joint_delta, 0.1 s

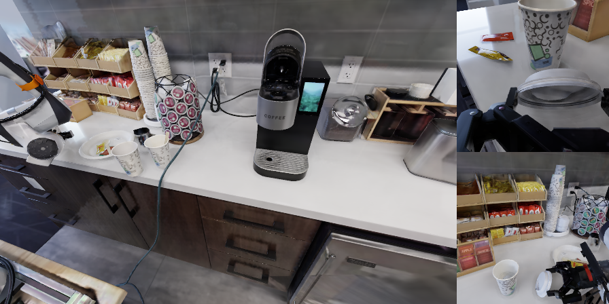R joints 35 29 -6 -137 145 120 11, 475 381 58, 46 82 -32, 87 -50 -2, 88. Camera 57 -590 495, 75 26 -61, 31 -95 -3

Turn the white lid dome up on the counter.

R501517496505518506482501
